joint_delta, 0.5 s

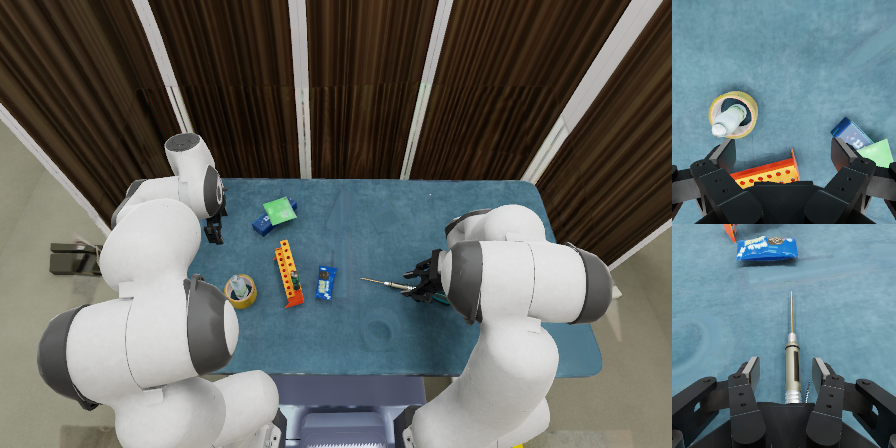R joints 16 13 -26 -150 78 128 159, 398 -198 54, 16 69 -71, 98 -22 0, 48. L joints 21 -7 -11 -135 -2 128 -126, 479 335 232, 0 0 -100, 100 5 0, 85. Camera -91 20 1133, 55 0 -84, 1 -100 1

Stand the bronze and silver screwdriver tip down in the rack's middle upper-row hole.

R506556522530549500474501 L500500500500500500500499
